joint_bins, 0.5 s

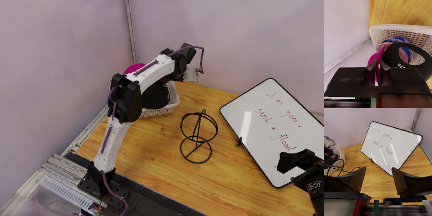R joints 6 28 30 -14 2 18, 262 -278 236, 98 6 -21, 0 -96 -29, 85. L joints -15 128 127 -56 -30 62, 539 273 203, 58 35 -74, -71 -23 -67, 8. Camera -121 -4 732, 62 28 -73, 41 -91 -1

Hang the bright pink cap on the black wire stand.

128 128 128 128 128 128 255 129 128 135 122 128 129 0
